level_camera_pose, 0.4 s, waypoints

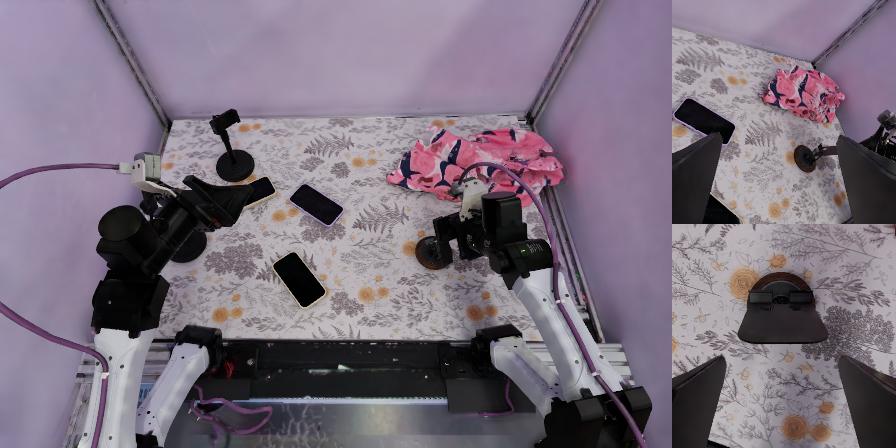R 240 800 416, -24 71 66, 94 0 35, 86. L -206 578 407, 45 4 89, 73 -59 -34, 86. Camera 955, -3 87 50, 100 3 0
R560700354476571566594500535086 L448644352545504589573441466086

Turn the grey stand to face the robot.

R557709362476570567594501534086
